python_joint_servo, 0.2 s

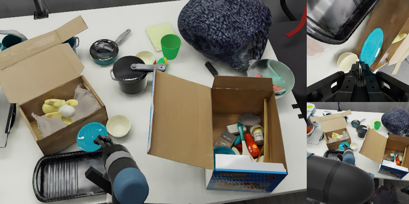R joints -189 -83 150 -205 -71 -137, 473 145 126, 75 22 -62, 37 64 67, 4. Camera 3 67 1052, 54 -7 -84, -12 -99 0
arm.servo_j([-3.293, -1.452, 2.617, -3.584, -1.238, -2.387])
arm.gripper.move(0.004)

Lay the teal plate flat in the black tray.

arm.servo_j([-3.299, -1.386, 2.616, -3.422, -0.996, -2.662])
arm.gripper.move(0.000)
